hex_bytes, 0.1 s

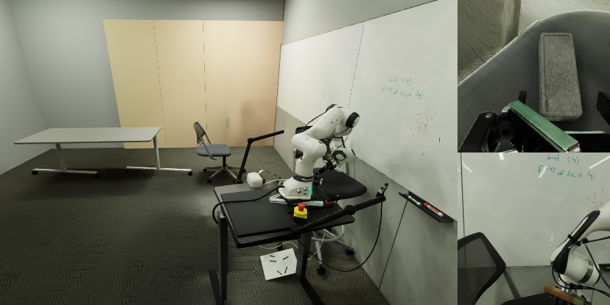R 778 880 1839, -57 72 40, 62 5 78, 74. Camera 824, 0 35 94, 100 0 0

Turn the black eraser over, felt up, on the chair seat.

7DD8028708008008001EE
